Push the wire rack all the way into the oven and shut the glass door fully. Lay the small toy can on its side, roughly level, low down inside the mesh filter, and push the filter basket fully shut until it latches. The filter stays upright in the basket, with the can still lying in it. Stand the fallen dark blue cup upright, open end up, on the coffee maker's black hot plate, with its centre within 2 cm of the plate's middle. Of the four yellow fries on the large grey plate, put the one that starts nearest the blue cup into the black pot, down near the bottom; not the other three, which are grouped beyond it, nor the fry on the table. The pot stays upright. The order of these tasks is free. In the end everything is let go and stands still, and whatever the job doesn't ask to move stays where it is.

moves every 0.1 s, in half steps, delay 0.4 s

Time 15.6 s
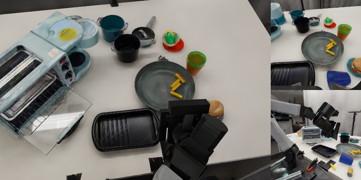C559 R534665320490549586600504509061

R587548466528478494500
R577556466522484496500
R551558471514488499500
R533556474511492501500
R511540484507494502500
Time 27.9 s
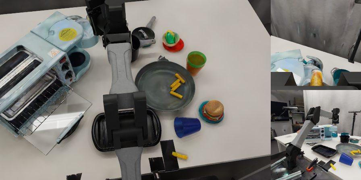C559 R464650416442522579581499559024

R499524511497504500500
R500514507
R499510506
R499508506
R499508506
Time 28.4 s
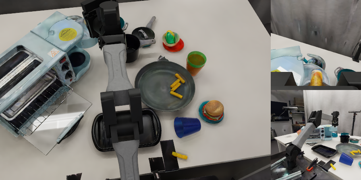C559 R459658420442524578580500560024

R501508504
R499508506
R498508504
R497506502
hold
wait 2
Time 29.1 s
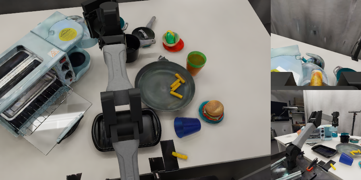C559 R460659421443525578581500559024

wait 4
R502498499500500500514
R502498499500500500509
R502498499500500500505
R502498499500500500495
hold
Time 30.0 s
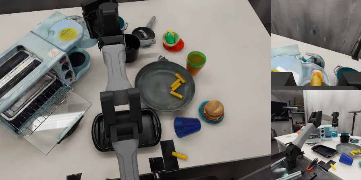C559 R459660421443525579581500558025

hold
hold
hold
hold
hold
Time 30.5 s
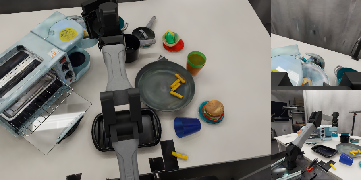C559 R459660421443525579581500558031

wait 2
R502496499
R503492500
R505480504500502500500
R508468507
R519462518505508504492
R529472525509514506492
R546504538510524510483
R563518550515532513494
R567528555519534515487
R563528553522534516500
R544538544521526511492
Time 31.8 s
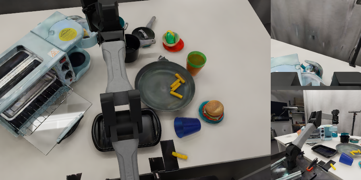C559 R460651423445519581582498557018

R526552533516520508500
R513564523509512506500
R505568516504508502500
R501556512
R500542507
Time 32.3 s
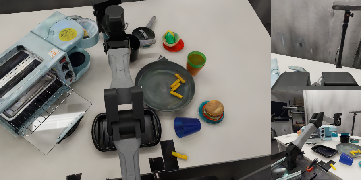C559 R469656430459506591591499541000

R502530506
R502524503
R502526503
R502530503
R502532503
